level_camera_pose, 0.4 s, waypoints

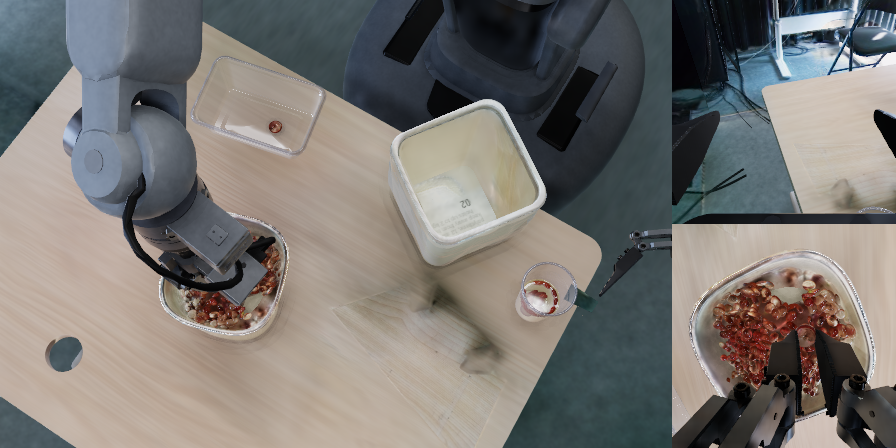R -126 927 233, 12 99 -10, -63 0 -78, 13. L 309 851 164, -71 28 -65, -68 1 74, 98. Camera 1103, 0 95 31, 100 0 0
R468732308512599490437500422013 L577713291429528435432501574098

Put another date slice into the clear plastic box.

R469732342509599489420500440010 L553726290409529471471501596098
